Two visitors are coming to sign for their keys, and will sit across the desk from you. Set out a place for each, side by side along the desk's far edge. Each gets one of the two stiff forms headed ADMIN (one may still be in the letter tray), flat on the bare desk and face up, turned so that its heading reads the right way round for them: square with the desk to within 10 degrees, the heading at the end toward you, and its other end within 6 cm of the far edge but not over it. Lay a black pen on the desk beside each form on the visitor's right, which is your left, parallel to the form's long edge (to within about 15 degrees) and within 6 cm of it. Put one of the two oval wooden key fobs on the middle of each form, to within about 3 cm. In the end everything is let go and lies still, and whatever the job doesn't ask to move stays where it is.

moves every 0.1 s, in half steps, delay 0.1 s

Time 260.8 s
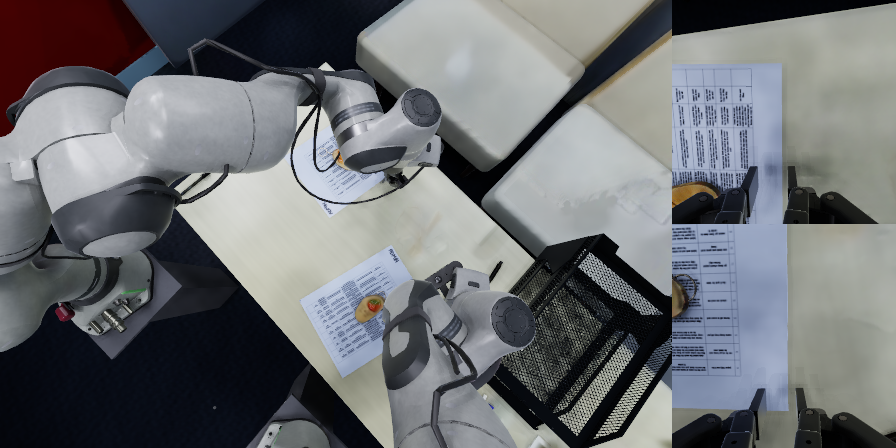C579 R561709234497600498586503551028e503554188 L531709322498600502559503419029e433588285

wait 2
L502506501
L504512501
L506512502
L507512504
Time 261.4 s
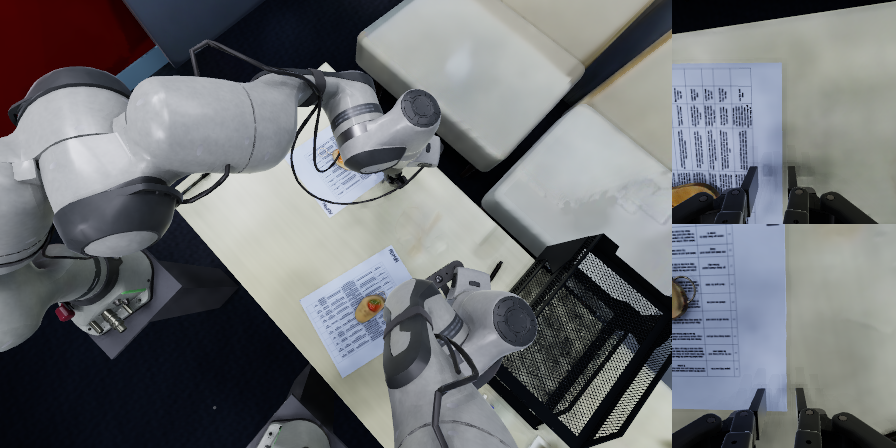C579 R560709234497600498586504551028e503554188 L532711322498600502559503419029e433589285

L507512504
L505510504
L503508503
L503506503
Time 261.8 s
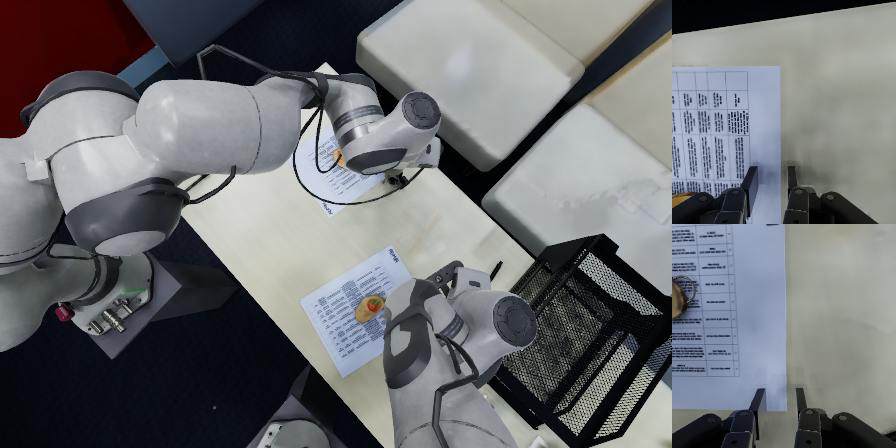C579 R561709234497600498586504551028e503555188 L532713323498600502559503419029e434591286

L502508501
L502510501
L502508501
L502510501
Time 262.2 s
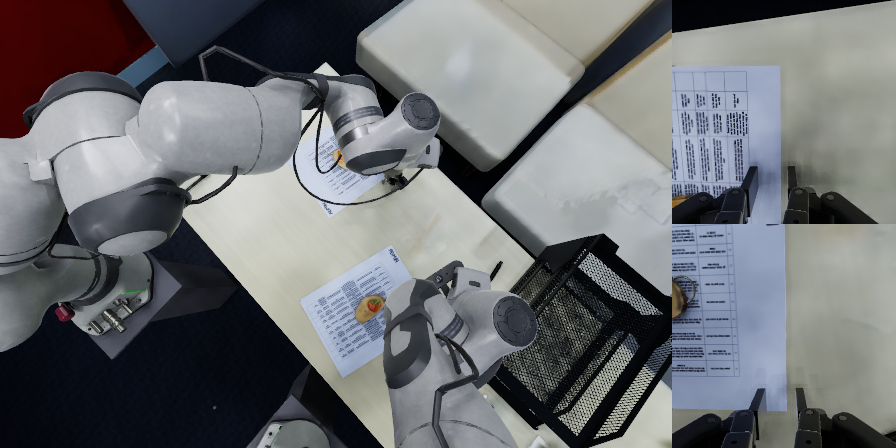C579 R561709234497600498586504551028e503555188 L532714323498600502559503419029e434591286

L502512501
L502514501
L500500500
hold
hold
hold
L500502500
L500504500
L500504500
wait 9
L497504503
L495504506
L487504515
L478504526500498500500
L473504532
L473504529500498500500
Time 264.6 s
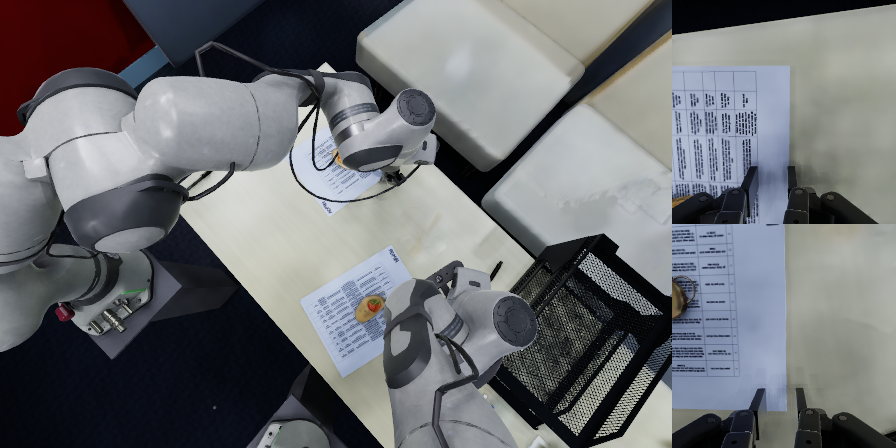C579 R561709234497600498586504551028e503555188 L529714327498600503560503420029e433590287

L474504525
L472504526499498502500
L474504528
L474504528499498502500
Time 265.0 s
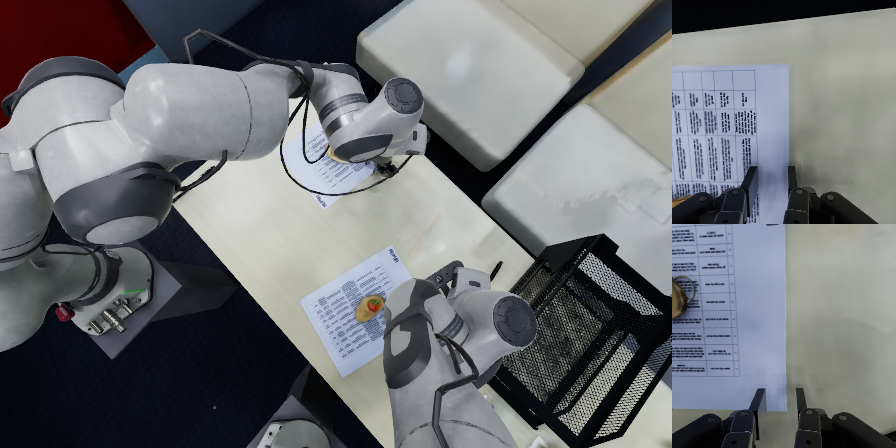C579 R561709234497600498586504551028e503555188 L526714331498600503561503421029e431588289

L472504526500496500500
L471504525
L471504525
L472504526499498502500
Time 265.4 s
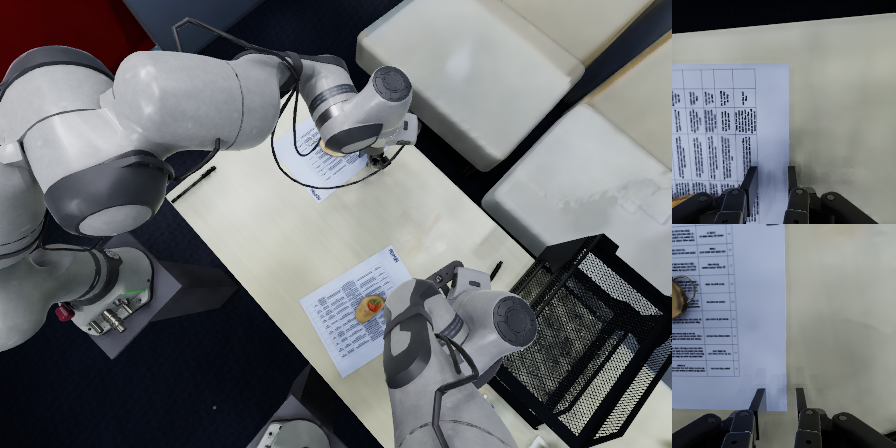C579 R561709234497600498586504551028e503555188 L520714337498600503563503422029e430587291

L484504515
L486504514
L484504513
L480504517500498500500
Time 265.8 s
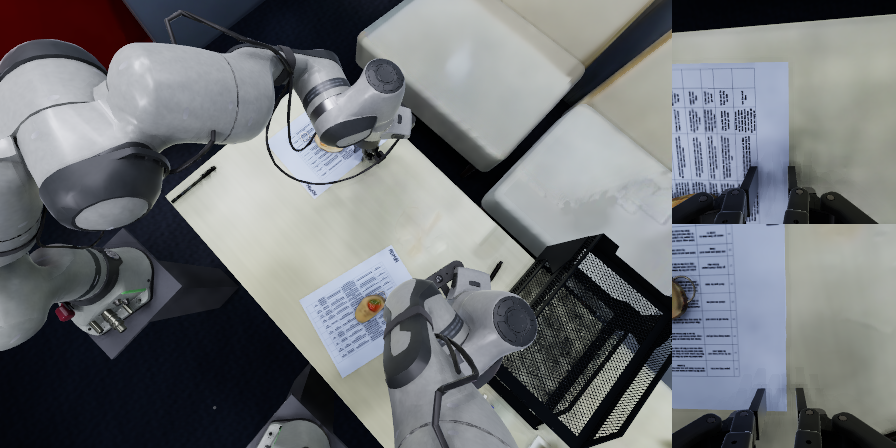C579 R561709234497600498586504551028e503555188 L518714340498600502563503423029e428586292

L484504513
L488504508
L488504508
L484502513
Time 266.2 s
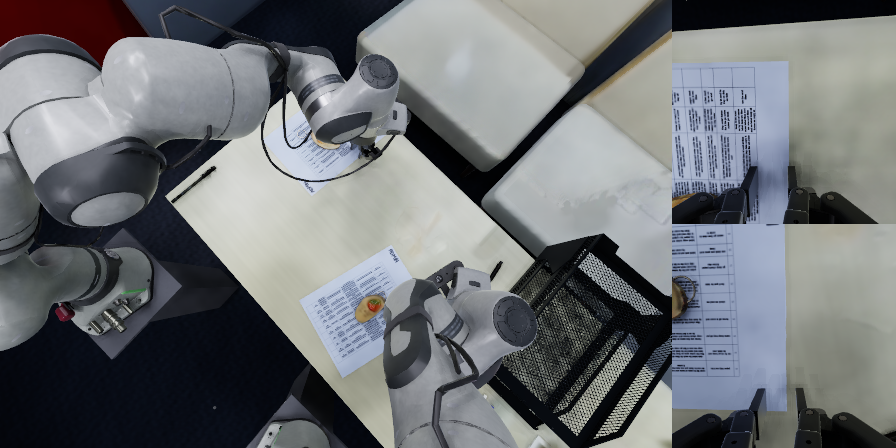C579 R561709234497600498586504551028e503555188 L516714342498600503564503423029e427585293

L483504514499498502500
L485504511
L492504506
L495504503
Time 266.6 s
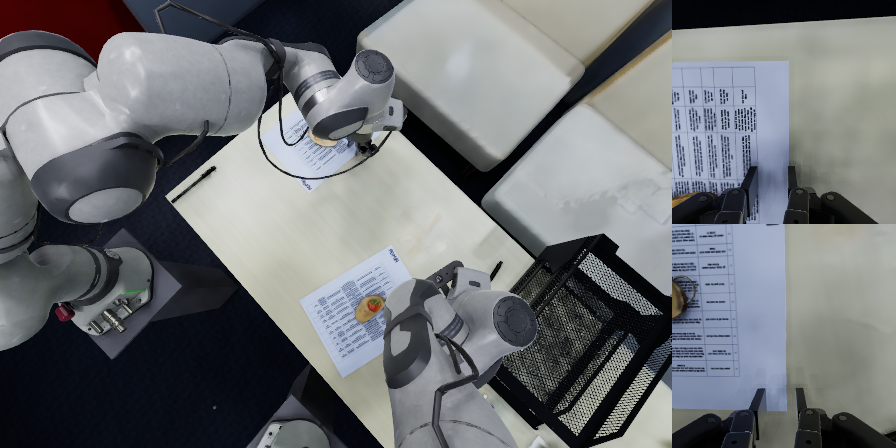C579 R561709234497600498586504551028e503555188 L514714344498600502565503424029e427584293

L496502502
L496502502
L496502502
L496502502
L496502502
L496502502
L496480502
L496456502
L501450483500494500500
L505462463499488502500
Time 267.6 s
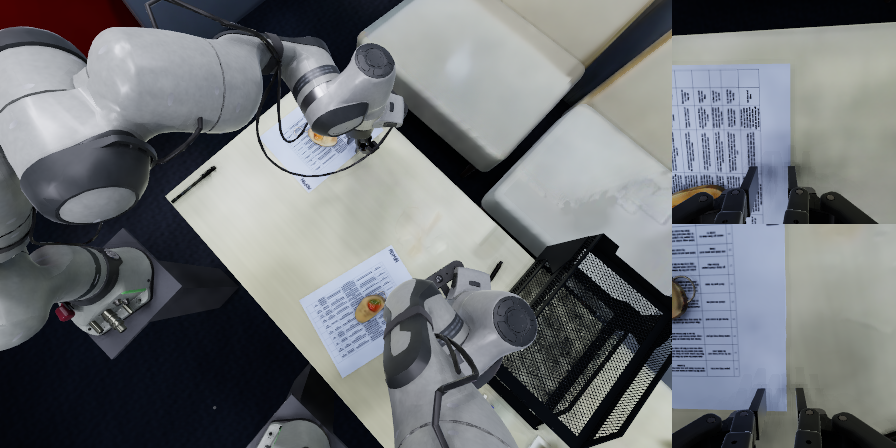C579 R561709234497600498586504551028e503555188 L514707343498600502566503425029e426582292

L512490442499482502500
L515498439502478501500
L513496438502478501500
L513494438500478500500
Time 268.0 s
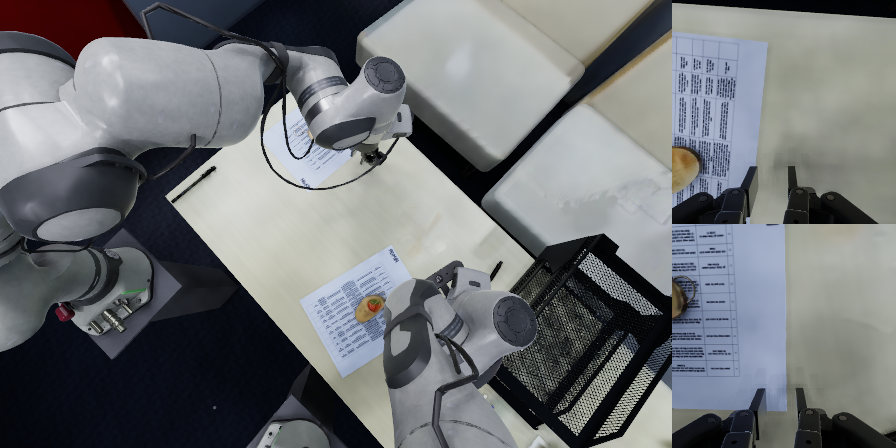C579 R561709234497600498586504551028e503555188 L517706330496600502577504436029e426579286

L515494439500478500500
L515496442500478500500
L516496438500478500500
L515498439502478501500
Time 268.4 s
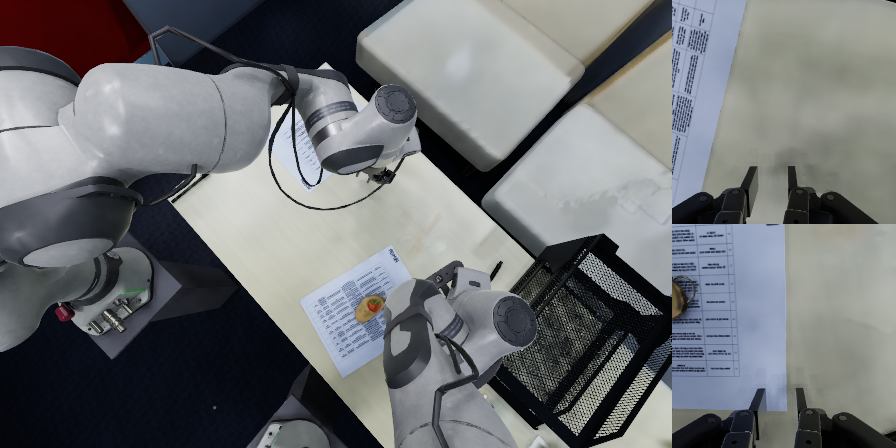C579 R561709234497600498586504551028e503555188 L520706319496600501585504448029e428578281

L514496441502478501500
L515496439500480500500
L515494439499478502500
L514496441499478502500
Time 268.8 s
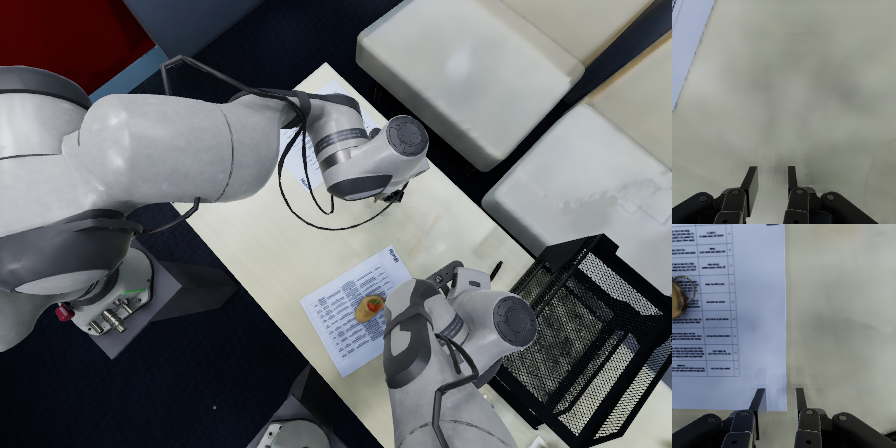C579 R561709234497600498586504551028e503555188 L523706304495600501594505465029e429577275

L515496439502478501500
L516498438502478501500
L516498438500478500500
L516496440499478502500
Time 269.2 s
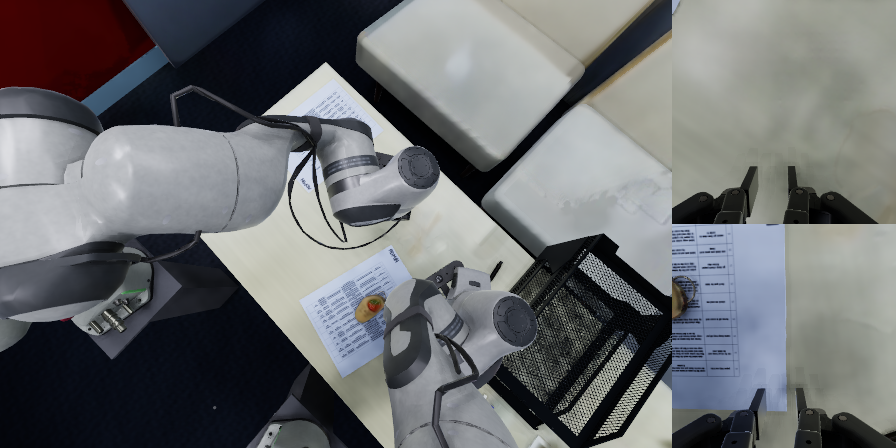C579 R561709234497600498586504551028e503555188 L527706290495600501598505481029e431577269

L515496442499478502500
L517498443500480503500
L511498465502488501500
L509498474500490500500
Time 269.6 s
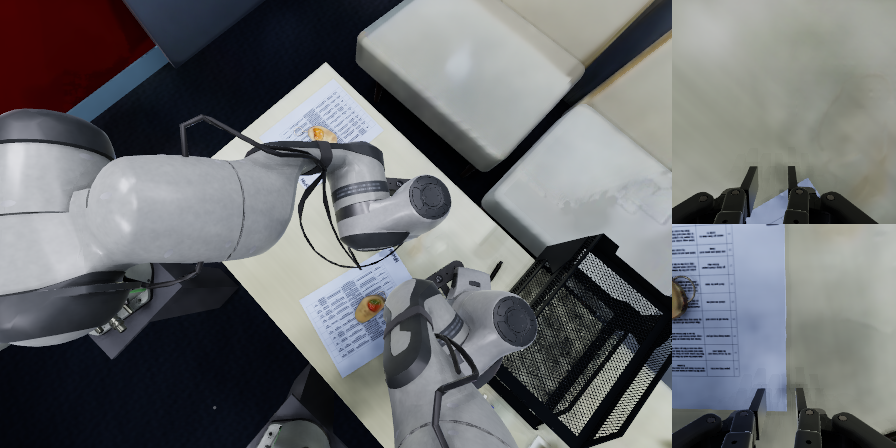C579 R561709234497600498586504551028e503555188 L529706279494600500600506494029e432578264

L507496477500488500500
L507498470500490500500
L509498471500492500500
L506498487
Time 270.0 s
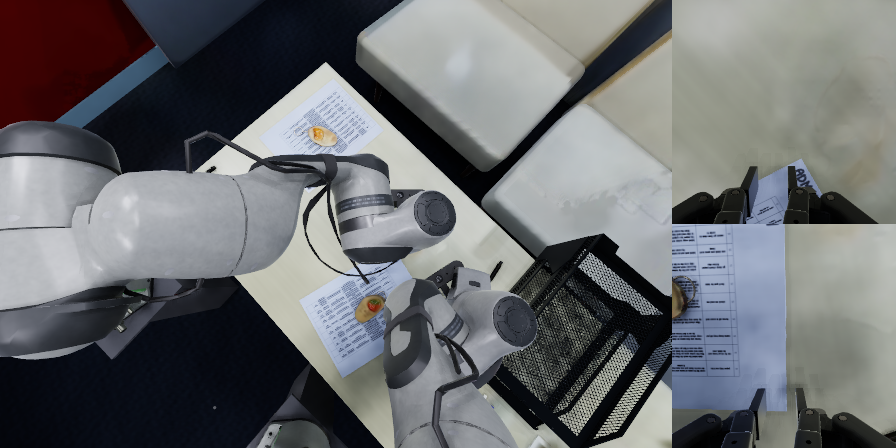C579 R561709234497600498586504551028e503555188 L530706274494600500600506501029e432578262

L505502494499496502500
L504506493
L505510488500498500500
L505510488500496500500
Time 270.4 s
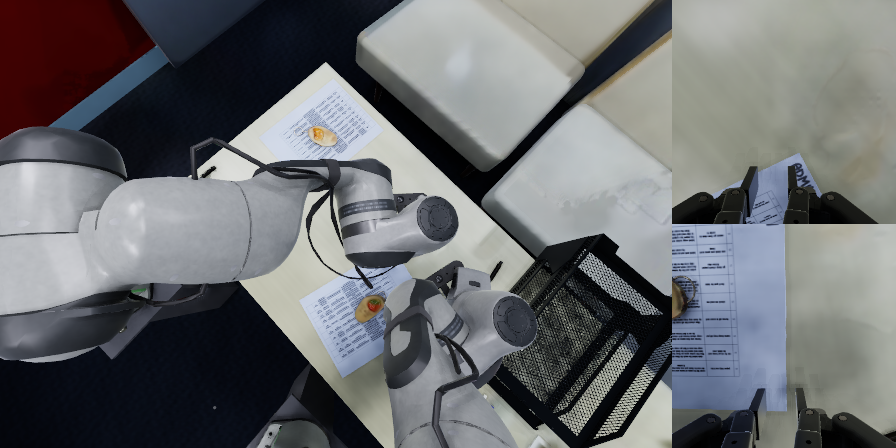C579 R561709234497600498586504551028e503555188 L531707272494600500600506504029e433580261

L503508490
L504504495
L504500498
L503496500
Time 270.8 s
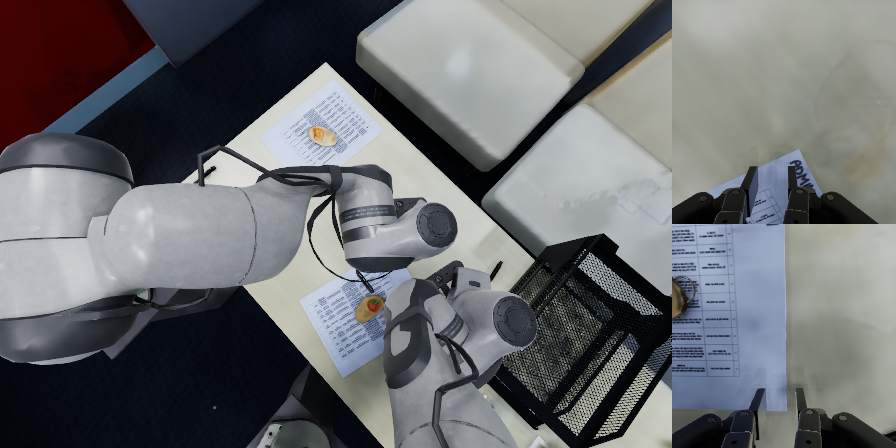C579 R561709234497600498586504551028e503555188 L531709270494600500600506505029e434581261

hold
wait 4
R498506499 L500506500
R497512497502502501500 L497512500
R497514497 L497516500
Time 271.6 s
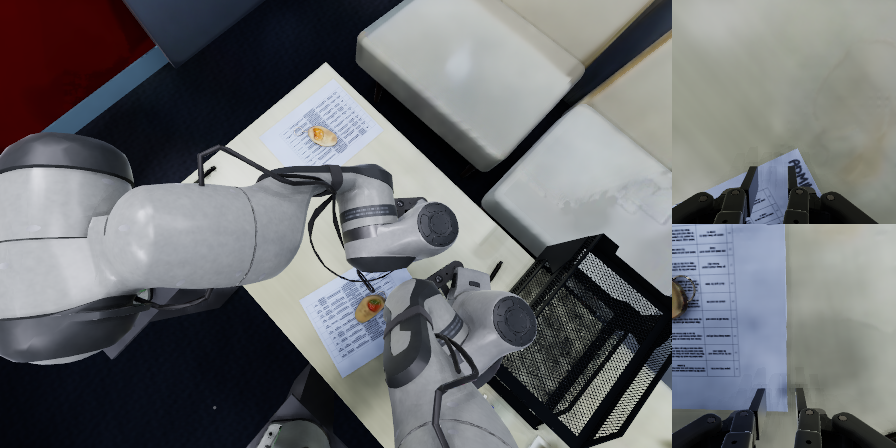C579 R560710233496600498586504550028e504555189 L531709270493600500600507506029e434581261

R498512499 L500514500
R498512499500502500500 L502512501
R497510500 L502512501
R500510500 L503512500
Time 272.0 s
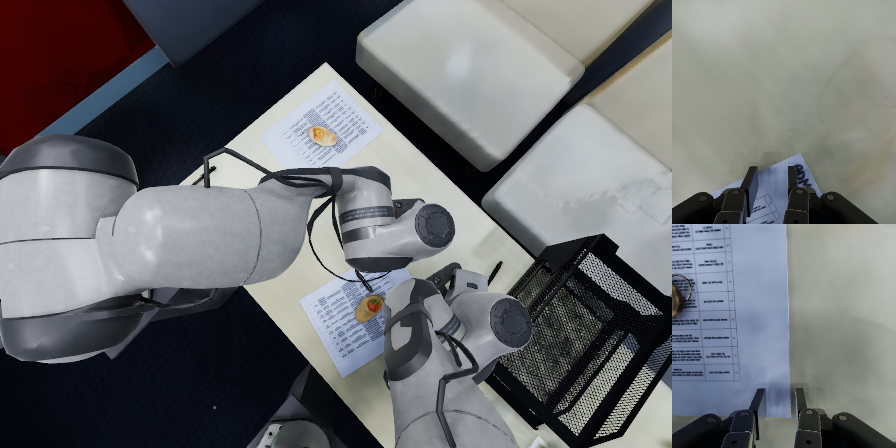C579 R560712233496600498587505550028e504556190 L531712271493600500600507506029e435582261

R502506501 L503510500
R502506501 L503508500
R502508501 L503508500
R502508501 L503512500
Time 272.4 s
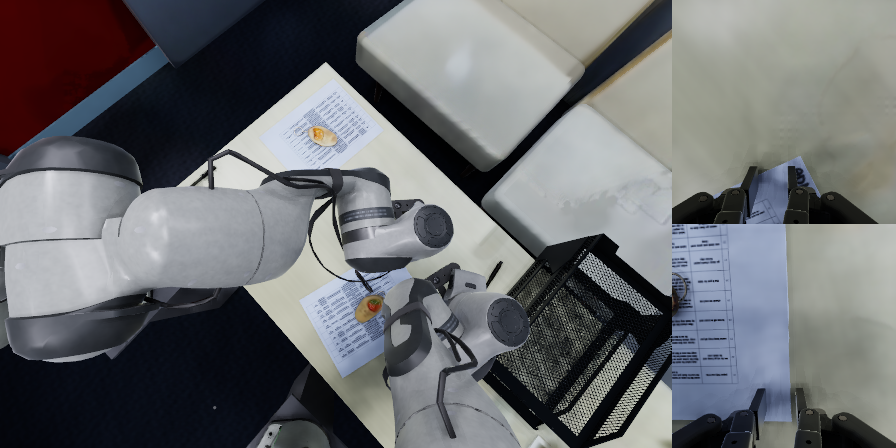C579 R560713233496600498587505549028e505557191 L531713271493600500600507506029e435583261

R502508501 L503514500
R500500500 L500500500
hold
R500498500
hold
R500500500 L500502500
R498502499 L500504500
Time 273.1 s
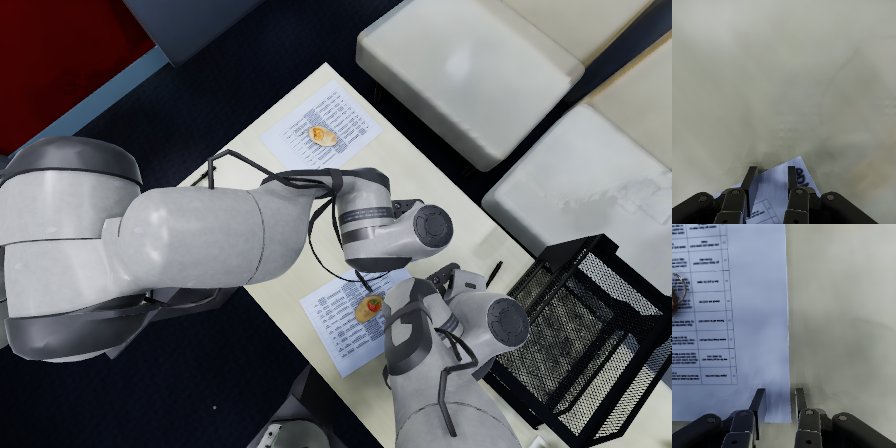C579 R560713233496600498587505549028e505557191 L531713271494600500600506506029e435583261

hold
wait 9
R495500496
R492502494500498500500
R479502488500506500500
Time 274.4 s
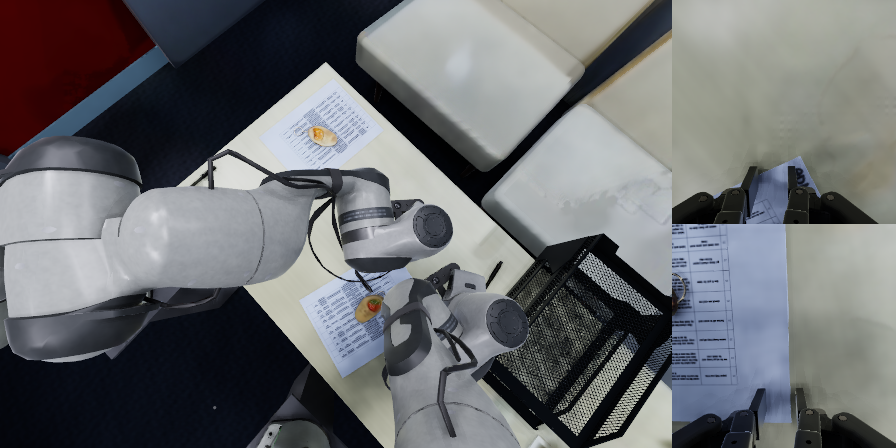C579 R559713233497600498587504550028e505556190 L531713271494600500600506505029e435583261

R469502481499514502500
R462502480499520502500
R462502483499522502500
R460502485500520500500
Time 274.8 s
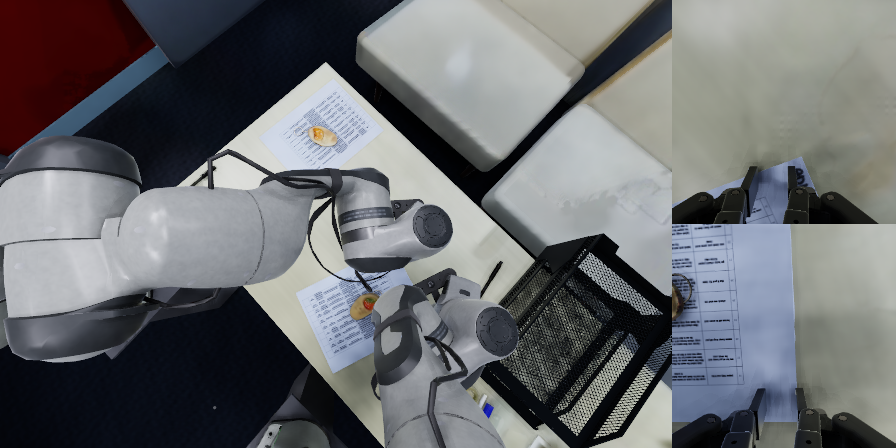C579 R555713230496600499592504539028e503555189 L531713271494600500600506505029e435582261

R459502486500520500500
R458502488499520502500
R459502489499520502500
R461502490499520502500
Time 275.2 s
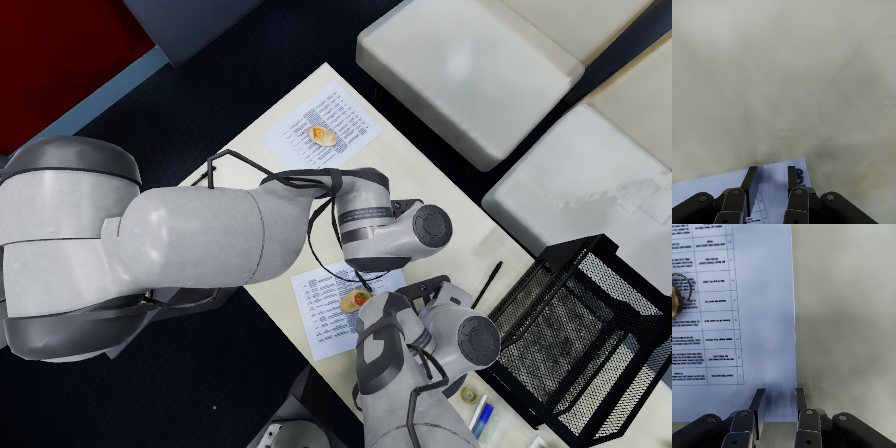C579 R548713228496600499597504525028e500553187 L531713271494600500600506506029e435582261

R460502492499520502500
R461502493499520502500
R463502495500520500500
R461502496500518500500
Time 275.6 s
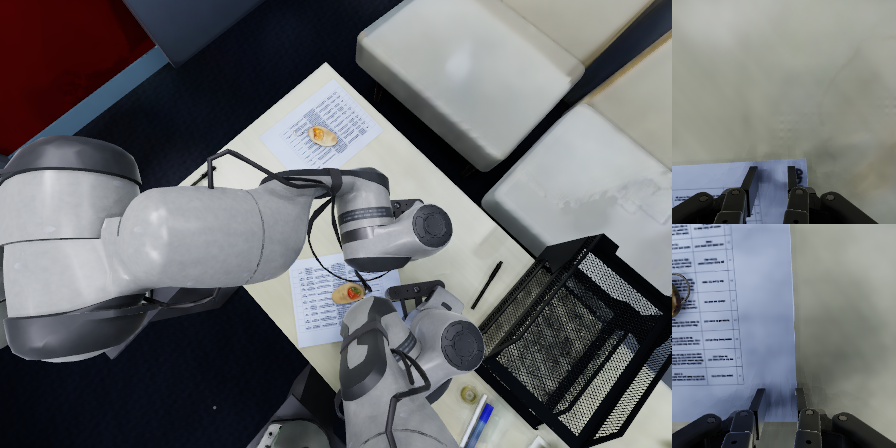C579 R540713227496600500600504508028e497552186 L531713271494600500600506506028e435582261

R461502496499516502500
R464502499499516502500
R466502500499516502500
R466502500499516502500
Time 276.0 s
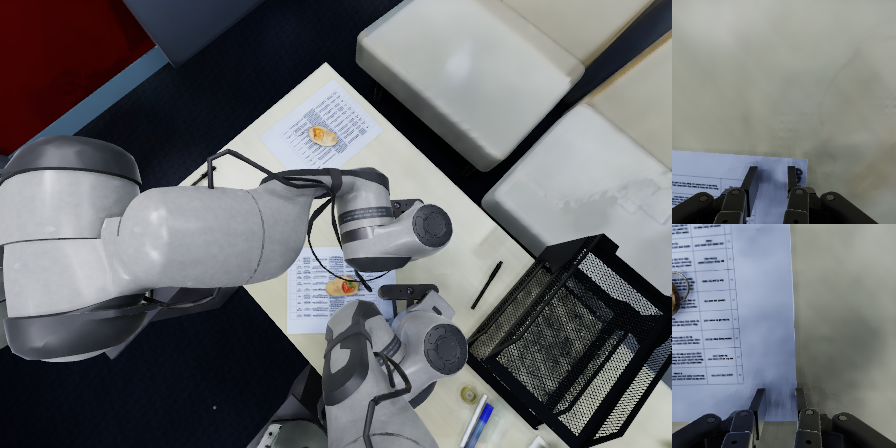C579 R535713227496600500600504497028e495551185 L531713271494600500600506506028e435582261

R465502501499516502500
R467502501499514502500
R466502503499514502500
R468502504499514502500
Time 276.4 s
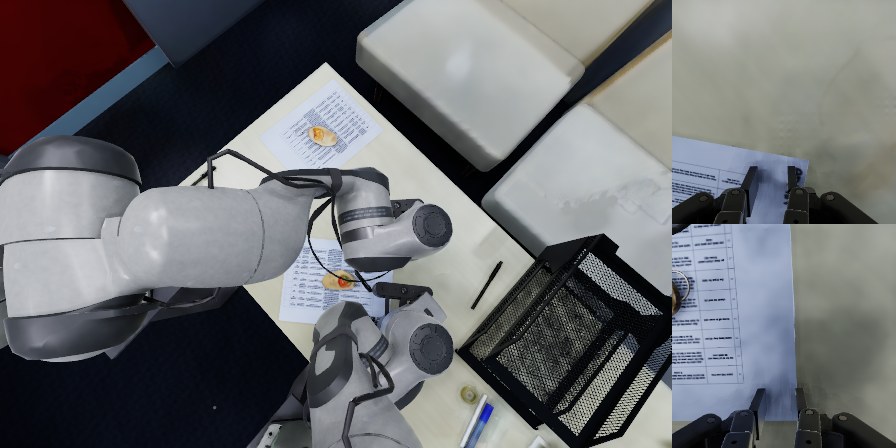C579 R529713227496600501599504484028e493550184 L531713271494600500600506506028e435582261

R466502506500514500500
R466502506500514500500
R468502507499514502500
R469502505499514502500
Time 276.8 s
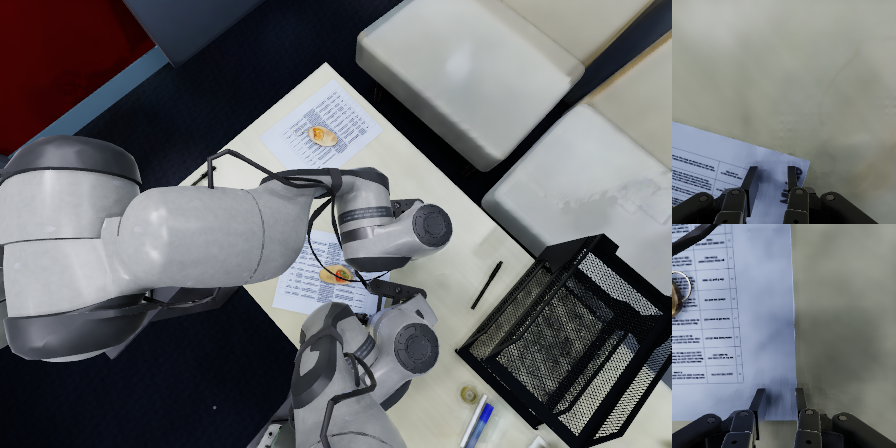C579 R524713228497600501596503474028e491550184 L531713271494600500600506506028e435582261

R471502507499514502500
R467502508499514502500
R468502510499514502500
R478502505499508502500
